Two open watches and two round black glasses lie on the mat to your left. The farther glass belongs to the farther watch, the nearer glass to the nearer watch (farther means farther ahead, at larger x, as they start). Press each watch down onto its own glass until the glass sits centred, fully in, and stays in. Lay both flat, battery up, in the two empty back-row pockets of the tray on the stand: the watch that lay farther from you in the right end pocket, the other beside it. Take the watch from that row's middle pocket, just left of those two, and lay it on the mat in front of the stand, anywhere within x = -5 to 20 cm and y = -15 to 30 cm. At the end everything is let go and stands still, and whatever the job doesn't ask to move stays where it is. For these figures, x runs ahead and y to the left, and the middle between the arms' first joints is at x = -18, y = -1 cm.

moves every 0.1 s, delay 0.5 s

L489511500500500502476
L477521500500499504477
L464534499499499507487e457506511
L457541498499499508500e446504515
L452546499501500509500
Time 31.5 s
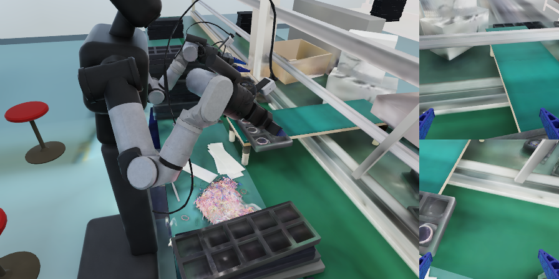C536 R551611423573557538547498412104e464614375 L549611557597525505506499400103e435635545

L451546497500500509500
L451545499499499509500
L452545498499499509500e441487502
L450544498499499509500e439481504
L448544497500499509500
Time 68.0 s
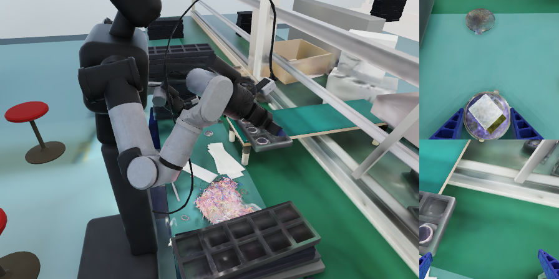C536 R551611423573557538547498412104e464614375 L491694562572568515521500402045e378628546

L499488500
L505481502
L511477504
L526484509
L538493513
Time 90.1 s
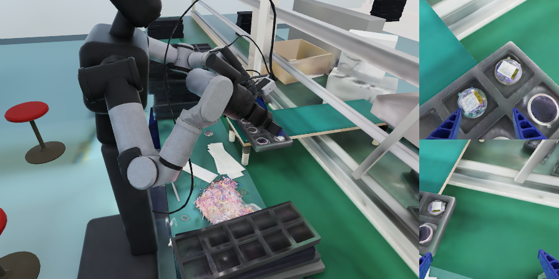C536 R551611423573557538547498412104e464614375 L562638488567567469458500409051e472600555

done
